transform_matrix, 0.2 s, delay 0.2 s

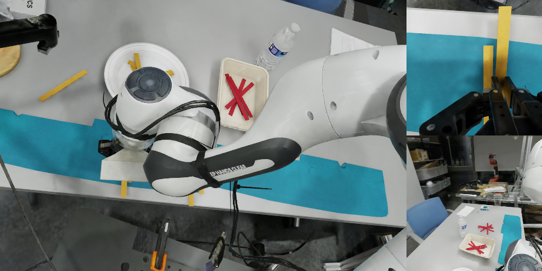R 339 245 35, -4 -3 -100, -32 95 -2, 11. Camera 53 246 865, 45 -17 -88, 27 -91 31
matrix: -0.946 -0.321 -0.038 0.339 -0.320 0.947 -0.030 0.245 0.046 -0.016 -0.999 0.035; gripper: 0.011

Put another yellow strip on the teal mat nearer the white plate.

matrix: -0.942 -0.335 0.001 0.348 -0.335 0.942 0.002 0.263 -0.001 0.002 -1.000 0.026; gripper: 0.000
